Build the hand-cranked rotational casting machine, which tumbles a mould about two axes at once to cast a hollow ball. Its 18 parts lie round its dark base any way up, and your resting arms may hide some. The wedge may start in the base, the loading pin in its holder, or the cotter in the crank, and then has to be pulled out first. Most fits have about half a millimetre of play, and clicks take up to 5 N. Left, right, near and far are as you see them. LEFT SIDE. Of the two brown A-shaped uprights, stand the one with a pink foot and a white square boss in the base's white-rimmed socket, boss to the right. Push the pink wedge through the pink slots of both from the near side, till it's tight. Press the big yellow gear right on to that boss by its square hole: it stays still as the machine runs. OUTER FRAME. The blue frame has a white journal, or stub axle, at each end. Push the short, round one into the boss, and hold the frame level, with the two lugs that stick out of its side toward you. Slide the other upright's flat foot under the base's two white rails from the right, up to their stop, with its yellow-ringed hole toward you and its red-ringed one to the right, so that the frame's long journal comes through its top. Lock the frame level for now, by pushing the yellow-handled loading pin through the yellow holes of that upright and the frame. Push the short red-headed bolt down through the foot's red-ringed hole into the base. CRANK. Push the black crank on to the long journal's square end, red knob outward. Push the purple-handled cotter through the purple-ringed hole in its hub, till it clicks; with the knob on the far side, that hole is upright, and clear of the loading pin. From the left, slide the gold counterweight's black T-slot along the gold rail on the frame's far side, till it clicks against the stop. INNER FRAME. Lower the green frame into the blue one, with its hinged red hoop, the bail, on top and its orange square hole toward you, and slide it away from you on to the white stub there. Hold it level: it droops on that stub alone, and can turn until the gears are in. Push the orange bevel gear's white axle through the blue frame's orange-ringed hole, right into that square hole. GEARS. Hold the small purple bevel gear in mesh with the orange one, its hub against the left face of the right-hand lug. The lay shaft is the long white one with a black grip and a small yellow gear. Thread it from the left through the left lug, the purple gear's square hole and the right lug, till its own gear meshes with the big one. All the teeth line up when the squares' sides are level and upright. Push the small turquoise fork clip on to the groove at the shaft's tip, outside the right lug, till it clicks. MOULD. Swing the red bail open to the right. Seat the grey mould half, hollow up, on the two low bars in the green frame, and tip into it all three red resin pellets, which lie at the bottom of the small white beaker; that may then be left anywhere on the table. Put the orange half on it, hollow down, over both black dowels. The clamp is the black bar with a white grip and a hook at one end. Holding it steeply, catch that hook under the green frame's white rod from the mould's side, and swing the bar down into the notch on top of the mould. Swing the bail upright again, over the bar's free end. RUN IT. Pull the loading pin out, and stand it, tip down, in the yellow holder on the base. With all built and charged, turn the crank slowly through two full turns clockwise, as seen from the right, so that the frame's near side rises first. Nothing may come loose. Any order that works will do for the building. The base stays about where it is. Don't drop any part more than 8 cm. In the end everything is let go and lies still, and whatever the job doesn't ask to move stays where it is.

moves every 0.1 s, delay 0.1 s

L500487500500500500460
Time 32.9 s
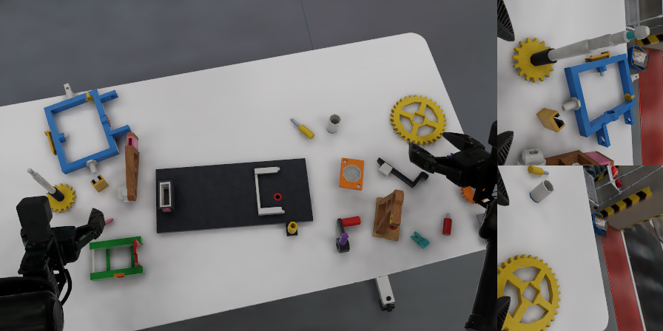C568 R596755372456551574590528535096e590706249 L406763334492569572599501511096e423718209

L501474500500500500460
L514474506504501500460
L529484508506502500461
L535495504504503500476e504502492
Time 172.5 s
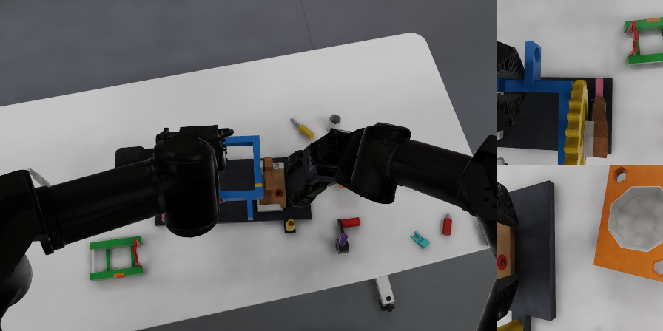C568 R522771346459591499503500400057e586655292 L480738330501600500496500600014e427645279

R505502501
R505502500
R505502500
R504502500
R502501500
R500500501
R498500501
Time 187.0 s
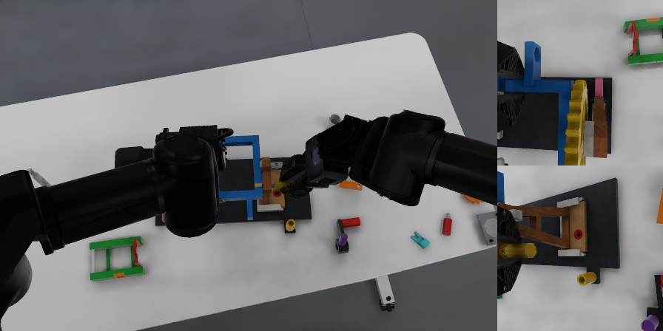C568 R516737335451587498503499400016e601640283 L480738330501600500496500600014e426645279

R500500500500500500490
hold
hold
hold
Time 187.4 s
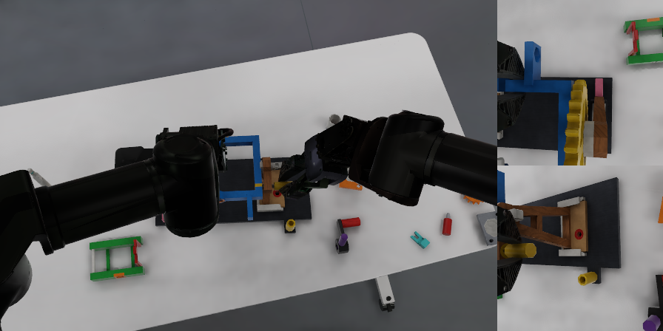C568 R516737335451587498503499400016e601640284 L480738330501600500496500600014e426645279

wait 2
R499500500
R496500500
R494500500
R495500500
R497500500
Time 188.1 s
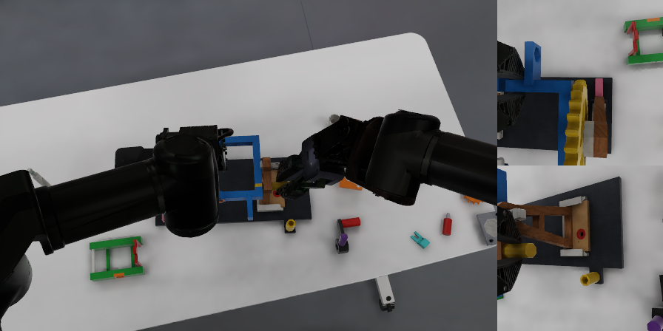C568 R515737335451587498503499400016e600639284 L480738330501600500496500600014e426645279

R497500500
R497500500
R500500500
hold
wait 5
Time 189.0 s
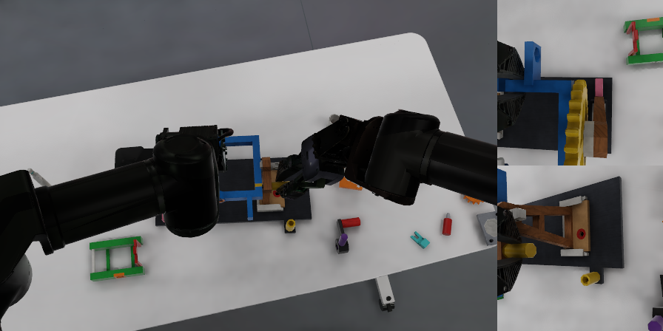C568 R515737335451587498502499400016e600640284 L480738330501600500496500600014e426645279

R500500500500500500515
R500500500500500500515
R500500500500500500513
R500500500500500499506
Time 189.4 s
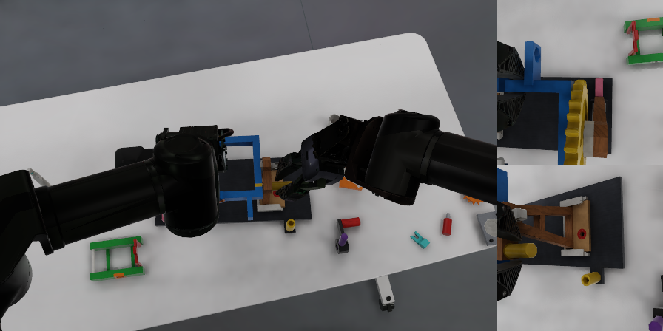C568 R515737335451587498503499400026e600640284 L480738330501600500496500600014e426645279

hold
hold
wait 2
R502497500
R503495500
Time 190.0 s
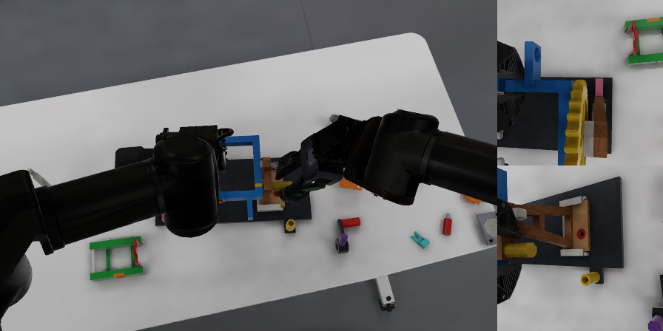C568 R515737335452587498503499400029e600639284 L480738330501600500497500600014e426645279

R504494500
R504494500
R506490500
R508487500
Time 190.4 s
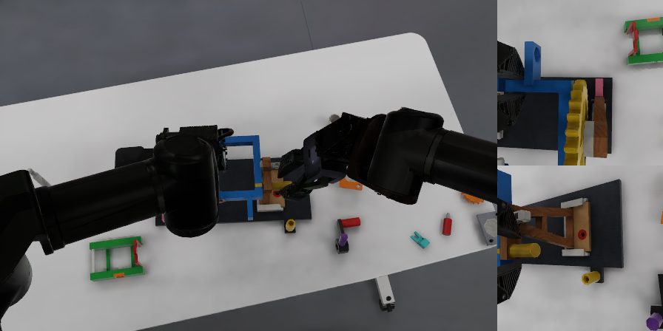C568 R516735335452587498503499400029e601638283 L480738330501600500497500600014e426645279

R511482501
R513479501
R511482501
R507487501
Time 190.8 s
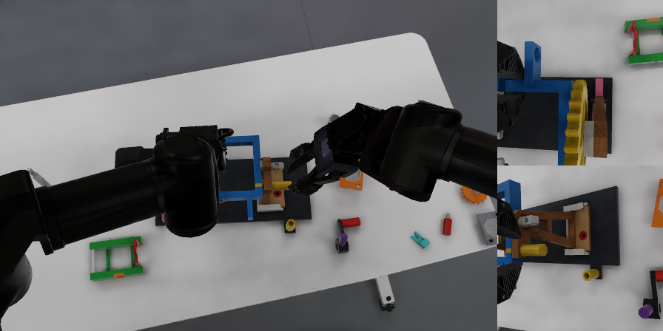C568 R520728335452587498503499400029e604636281 L480738330501600500497500600014e426645279

R503494500
R502498500
hold
hold
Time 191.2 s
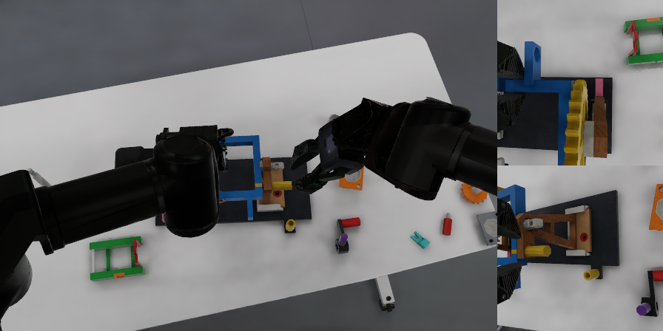C568 R521725336452587498503499400029e605635279 L480738330501600500497500600014e426645279

L500500500500501499514
L500500500500501499514
L499500500500500500512
L501500499500500500505
hold
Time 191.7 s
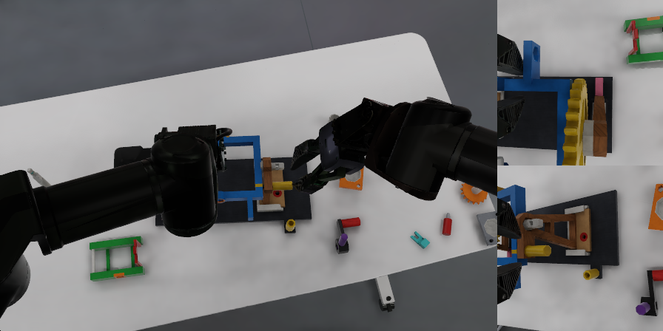C568 R521725335452587498503499400029e605635279 L480738330502600500497500600026e426645279

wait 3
L500497500
L500494500
L500492500
L500491500
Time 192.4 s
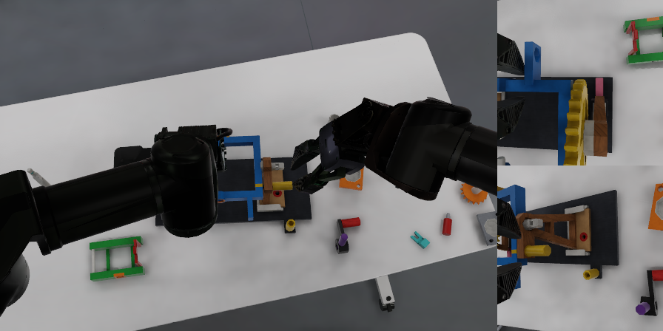C568 R521725335452587498503499400029e605635279 L480737330502600500497500600026e426644279

L499487500
L499484500
L500478501
L500474500
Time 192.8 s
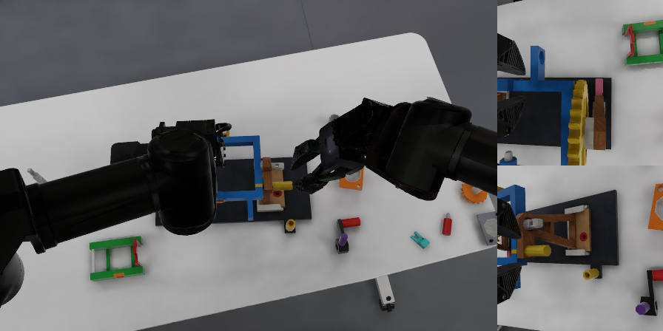C568 R521725335452588498503499400029e605635279 L480732329502600500497500600026e425641278

L500478501
L499484501
L499493500
L500497501
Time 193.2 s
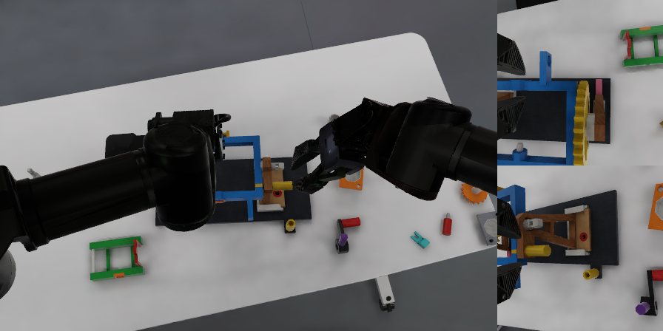C568 R521725335452588498503499400029e605635279 L480725330502600500497500600026e425637278

hold
hold
Re504515498
Re507529496
R496500499e507536495
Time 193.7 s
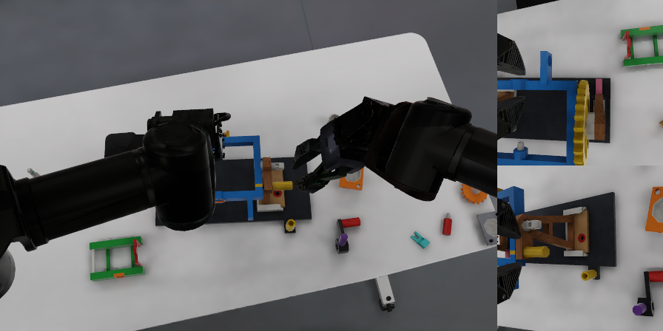C568 R522725336453588498503499400029e606638279 L480724330502600500497500600026e425637278

R498501499e505539494
R504503499e504542493
R510506499499503499500e503545491
R513508499498503498500e500550489
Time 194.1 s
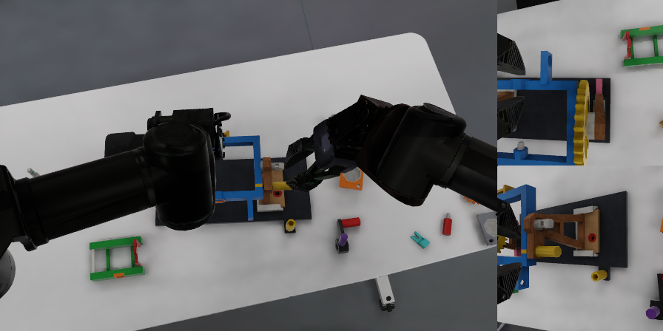C568 R518724335450587497505500400029e607649278 L480724330502600500497500600026e425636278

R511505501499503499500e497557488
R509502502e493565487
R509502502499503499500e488573485
R511502503499504500500e484581483
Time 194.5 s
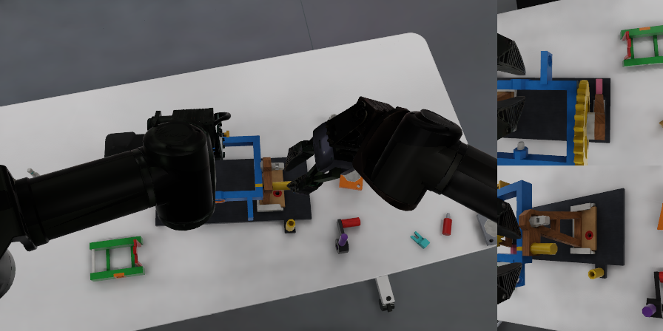C568 R518725335451587496506499400029e606655278 L480724330502600500497500600026e425636278

R513502504499505500500e481585480
R515502504499507500500e483578480
R518502505499508501500e486570479
R520502505498510501500e489562479
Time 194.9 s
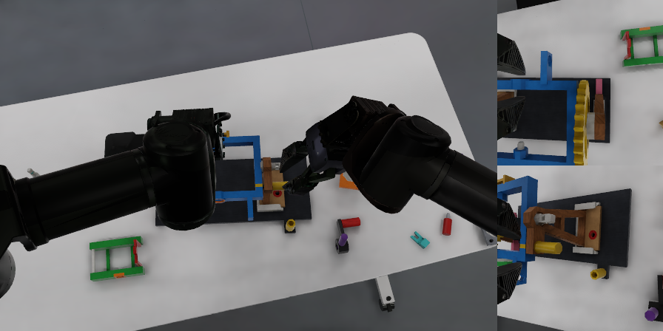C568 R516725334452588495511500401029e604663278 L480724330502600500497500600026e425636278

R522502506498510501500e491555479
R523502506498511501500e494547480
R523503505498511501500
R523503505498511501500
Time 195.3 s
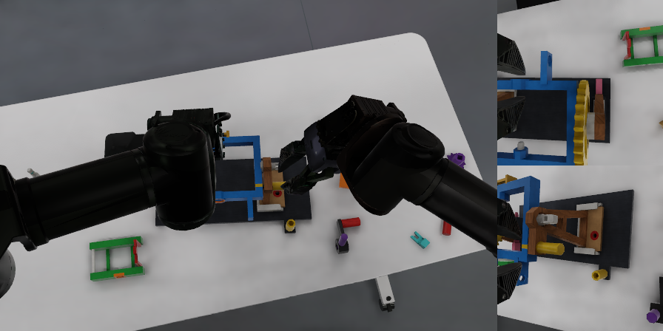C568 R516725334452587495511500401029e602670277 L480724330502600500497500600026e425636278

R522502506499509500500e498526486
R520501505499507499500e497525488
R518503503498507500500
R520503505499508500500
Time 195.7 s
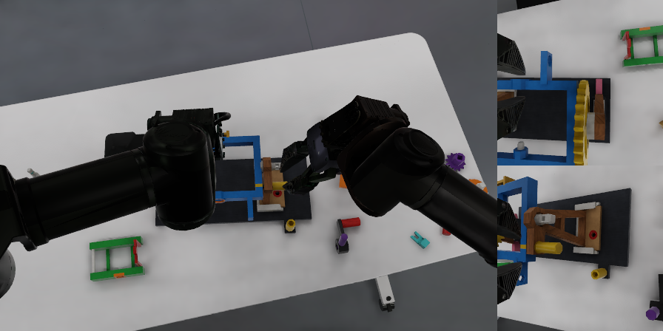C568 R516725334452587495510500400029e601675275 L480724330502600500497500600026e425636278

R521502505499508500500
R514500504499506500500
R509498504500504501500
R505498503
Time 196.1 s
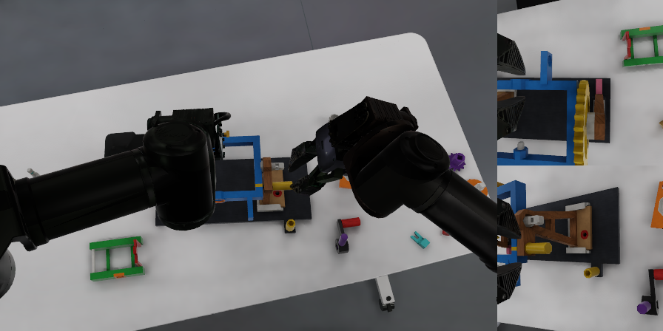C568 R520726335452588497504498400029e601677273 L480724330502600500497500600026e425636278

R503499502
R502499502
hold
hold
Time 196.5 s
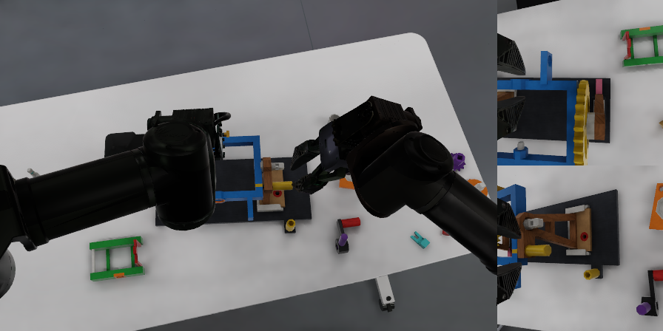C568 R521725335451587498503499400029e602677272 L480724330502600500497500600026e425636278

hold
hold
R513504496499505498508
R525508492498509497508
R532511490498512496506
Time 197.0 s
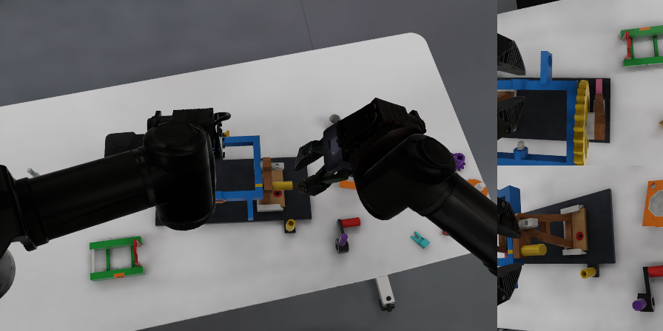C568 R524726335452588499498498400033e603677271 L480724330502600500497500600026e425636278

R533512490497514495500e521485485
R524508491498510496500e517482491
R526506493499512496500
R529508492499516496500
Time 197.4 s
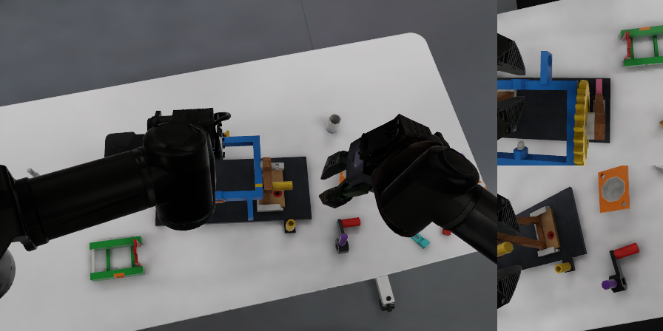C568 R536731332458591505480495402036e610673266 L480724330502600500497500600026e425636278

R531510490498518495500
R529510490498518496500e507501487
R526509490499518497500e505506487
R528508492499518496500
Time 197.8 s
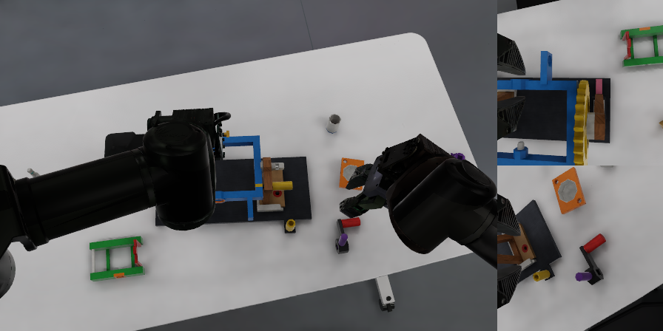C568 R549735328466593513454496411036e613674261 L480724330502600500497500600026e425636278

R525508491499518497500
R525507492500518498500
R532505494501522497500e515484486
R534506493501523497500e512493482
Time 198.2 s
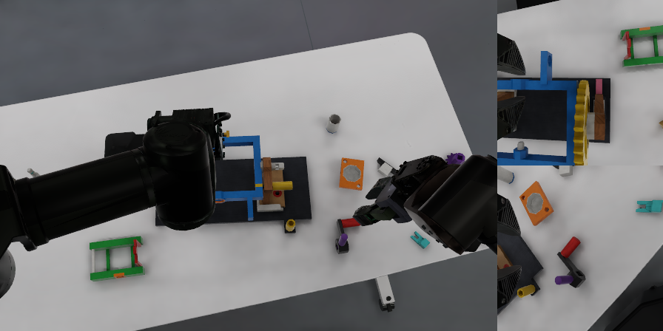C568 R557738325473594519435497424036e616673256 L480724330502600500497500600026e425636278

R534508491501524498500e510499477
R533509491501524498500
R531511490501522498500
R527511491502520500500e517478471
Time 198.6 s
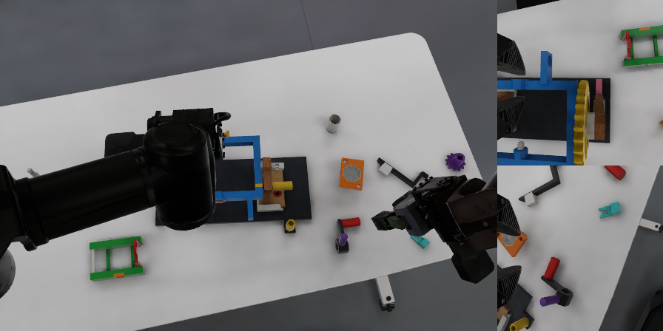C568 R569741323484594529415502448036e620672248 L480724330502600500497500600026e425636278

R528511489502519500500e517478469
R531512486502518497500
R528513486502518499500
R526511488503518501500
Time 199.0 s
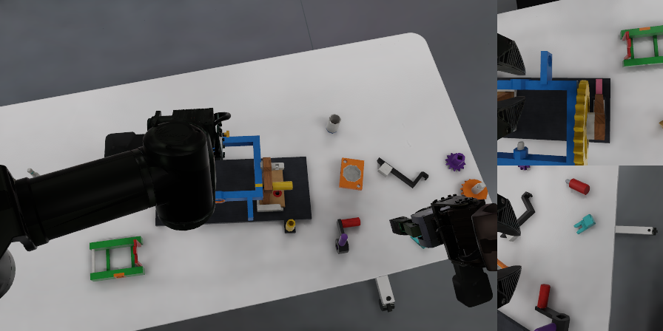C568 R581745320494593536404504473036e624670235 L480724330502600500497500600026e425636278

R528510490504519502500
R529511490505519502500
R532511490505518501500
R532512489505518502500
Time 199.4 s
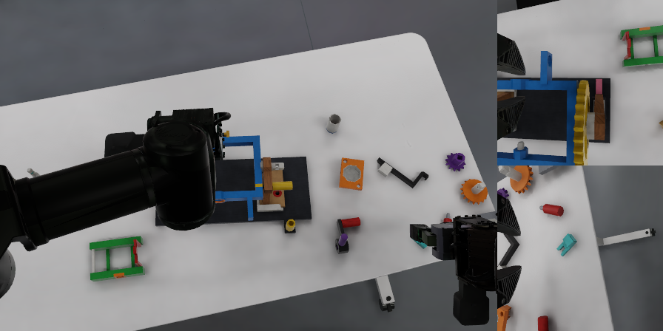C568 R593749317503591542400503500036e620680221 L480724330502600500497500600026e425636278

R521507493504512501500
R517508494503508501500
R518508497503508501500
R518510495502508501500
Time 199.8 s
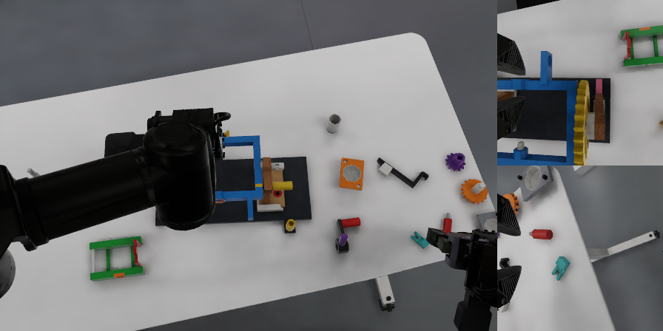C568 R603753315509588546401501516036e616686211 L480724330502600500497500600026e425636278

R515508497502506501500
R513507498502505501500
R507504499501503500500
R503504501
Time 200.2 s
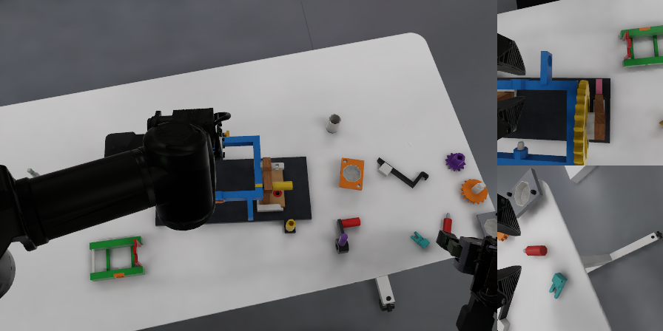C568 R608756314512587548403500524036e614688207 L480724330502600500497500600026e425636278

R501505504
R501506505
R500506505
R500506505
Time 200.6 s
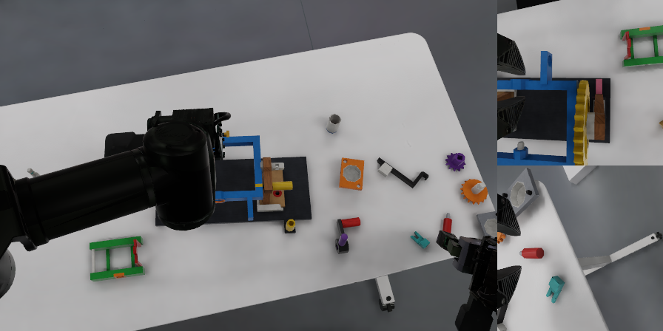C568 R609758314512587547403500525036e613688208 L480724330502600500497500600026e425636278

R500506505
R500502504
R500500503
R500499502
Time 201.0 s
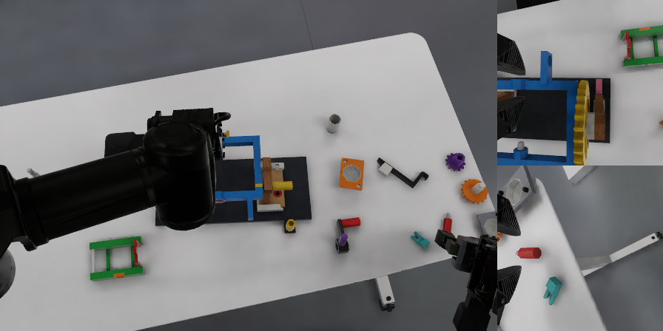C568 R609760315512587547403500525036e613689209 L480724330502600500497500600026e425636278

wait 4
R500506506
R501512510501500501500
R501515511
R501515510
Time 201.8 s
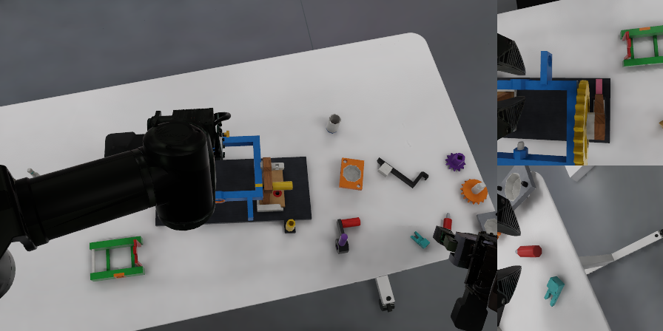C568 R610763318512587548403499525036e613690210 L480724330502600500497500600026e425636278

R500509508
R501508505
R502508505
R501507503
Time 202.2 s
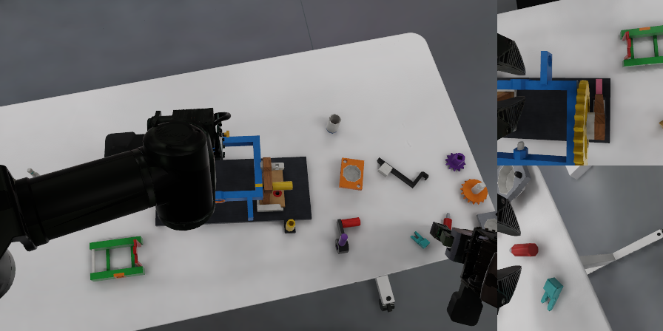C568 R610767321511587548403499525036e613691213 L480724330502600500497500600026e425636278

R501505504
R501506504
R501507504
R501506503
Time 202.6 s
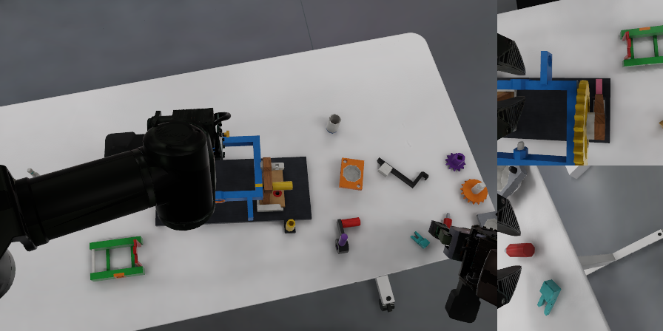C568 R610770323511587548403499525036e613691215 L480724330502600500497500600026e425636278

R501504502
R501504502
R501503501
R501501501
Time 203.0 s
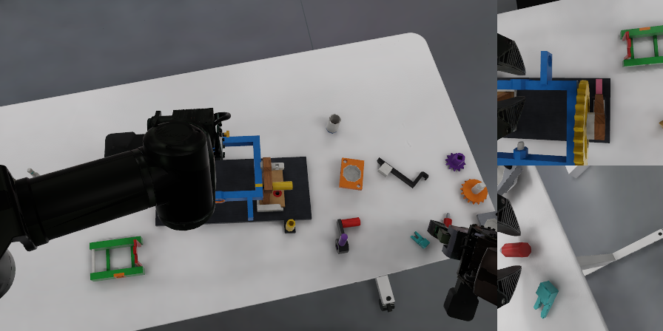C568 R610772323511587548403499525036e612692216 L480724330502600500497500600026e425636278

R501500501501500499471
R500500500501500500471
R498501498500500500478
R500501498499500500492
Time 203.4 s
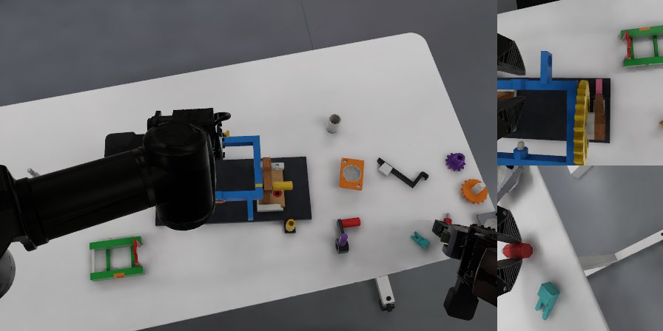C568 R611772324512586549403499525016e612692216 L480724330502600500497500600026e425636278

R499501499500500500492
R499501499500500500492
R500501499
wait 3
R500486500
R500471500
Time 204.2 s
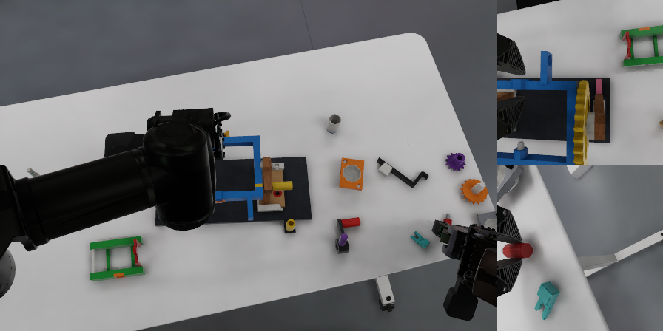C568 R610771323512587548403499525017e612692216 L480724330502600500497500600026e425636278

R490457507501504507490
R478454510500507514490
R472461514500508517490
R472471515499509517490
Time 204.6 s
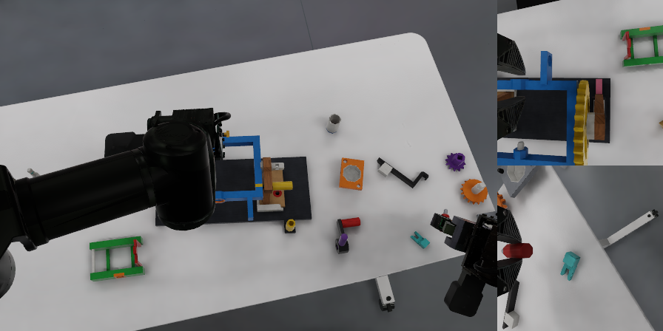C568 R603757324502589545406486531017e613691218 L480724330502600500497500600026e425636278

R470482513497509517490
R469488513497509516490
R470492511496509516490
R469494510495509517490
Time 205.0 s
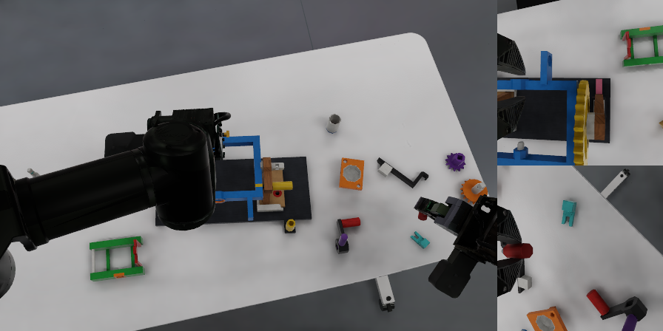C568 R589750327485590541417466544017e611694224 L480724330502600500497500600026e425636278

R471496510494509516490
R471496510494509516490
R471496510493509516490
R471497509492508515490
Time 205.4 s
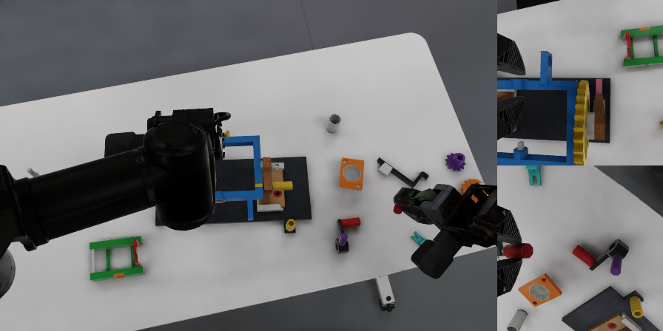C568 R577749330469588535433453558017e608697228 L480724330502600500497500600026e425636278

R472498509492508515490
R472498509491508515490
R472498509490508515490
R471498510490508515490
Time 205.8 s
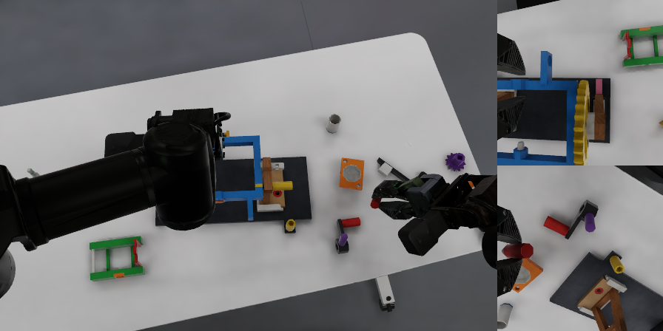C568 R565749332453584527452450572017e604700233 L480724330502600500497500600026e425636278

R471498509489508514490
R471498509489507514490
R470498509489506514490
R470499509488506514490
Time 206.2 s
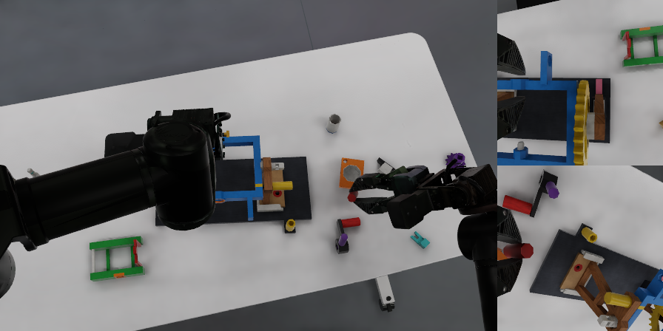C568 R553749334439577520470455584017e598704238 L480724330502600500497500600026e425636278

R468498510487506513490
R468498510486506513490
R466498510486505513490e488501519
R465499510486505512490e489499519
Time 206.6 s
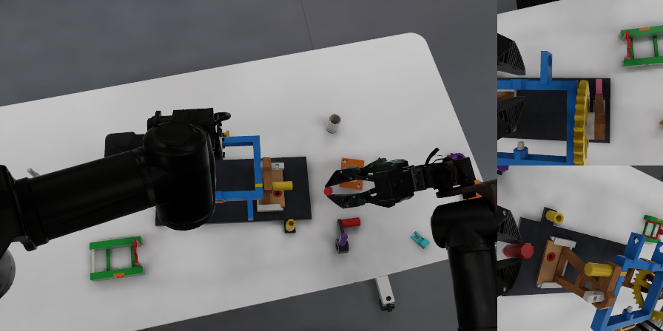C568 R540749337427567511485469594017e590707245 L480724330502600500497500600026e425636278

R466501510486504510490
R464502510486504511490
R474501508491502508490
R479505506493501505490
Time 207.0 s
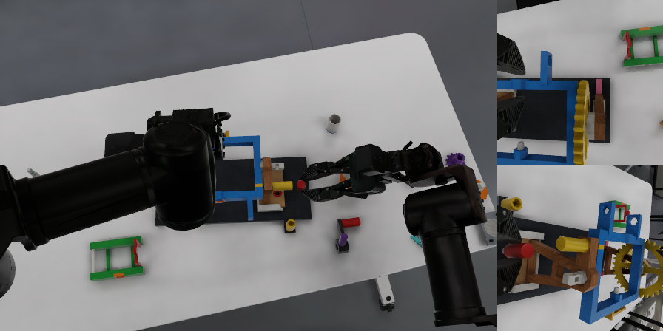C568 R526750340418557503494487599017e584707252 L480724330502600500497500600026e425636278

R481508507493501505490e492496515
R480509506493501505490e493496515
R486509505494501503490
R488505505495501503490
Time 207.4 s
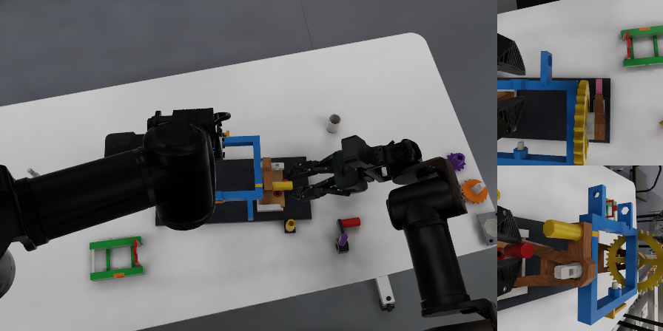C568 R518754341414552498496497600017e580707257 L480724330502600500497500600026e425636278

R492502504497501502490
R497503503
R500505502
R500506502
